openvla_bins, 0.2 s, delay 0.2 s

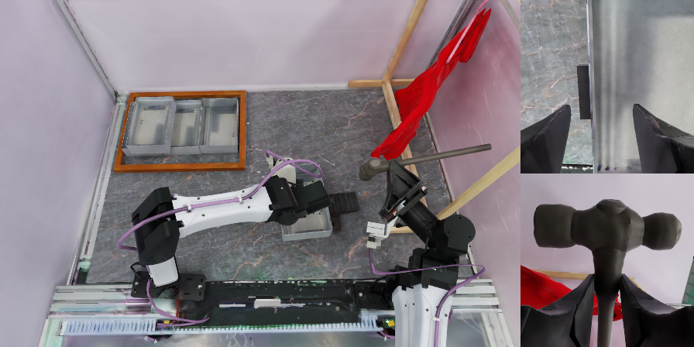R 296 -11 773, -63 -72 30, -15 -26 -95, 25. L 59 91 925, -1 -15 99, 99 -10 0, 59. Camera 998, -2 -48 -88

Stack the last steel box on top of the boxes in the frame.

128 127 128 128 128 128 0 128 128 128 129 128 128 173
